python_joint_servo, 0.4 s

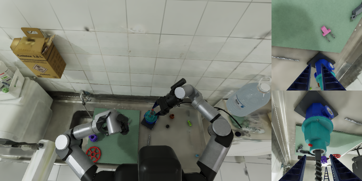R joints -101 -61 82 -73 -136 73 18, 428 -78 185, -9 50 -86, -98 -19 -1, 51. L joints -74 67 -40 -126 91 92 -87, 339 115 168, 18 -16 -97, 97 19 15, 23. Camera 58 50 1170, 48 0 -88, -2 -100 -1
right.servo_j([-1.766, -1.068, 1.439, -1.278, -2.382, 1.282, 0.318])
right.gripper.move(0.051)
left.servo_j([-1.284, 1.171, -0.698, -2.191, 1.582, 1.600, -1.515])
left.gripper.move(0.023)

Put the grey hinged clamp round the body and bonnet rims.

left.servo_j([-1.309, 1.237, -0.763, -2.171, 1.604, 1.586, -1.450])
